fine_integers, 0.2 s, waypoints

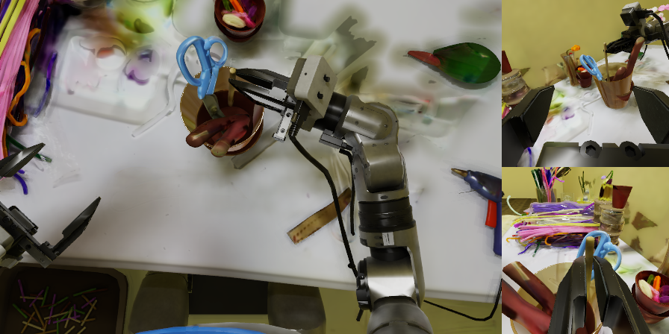R 326 -20 173, 37 93 -6, 93 -37 1, 8. L 202 174 201, 71 -71 -4, -70 -69 -19, 80. Camera 147 -2 704, 13 -6 -99, -1 -100 6
32593,-2032,17327,-15268,-10555,-14527,751,20194,17371,20061,17782,-9439,18481,7979

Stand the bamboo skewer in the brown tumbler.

32424,-1841,15280,-15200,-10694,-14517,354,20217,17383,20070,17762,-9439,18493,7968
